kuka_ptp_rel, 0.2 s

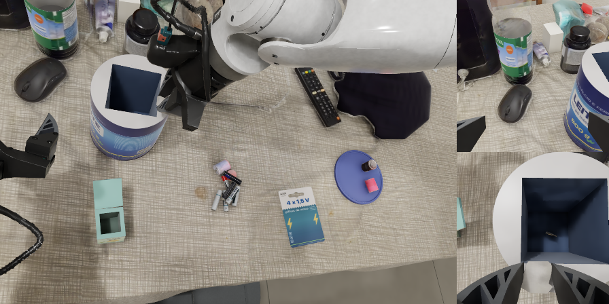R joints 17 -82 -35 -88 95 40 15, 396 103 201, 4 32 -95, 99 -14 0, 22. L joints 115 -82 -125 -134 10 50 -57, 360 306 220, 78 -22 -59, -27 -96 0, 90. Camera 148 204 704, 30 -34 -89, -10 -94 32

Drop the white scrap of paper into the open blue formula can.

R: PTP_REL {A1 -1.82, A2 -4.74, A3 -2.32, A4 10.54, A5 -8.90, A6 -9.67, A7 13.80}
R: GRIP(7.9)
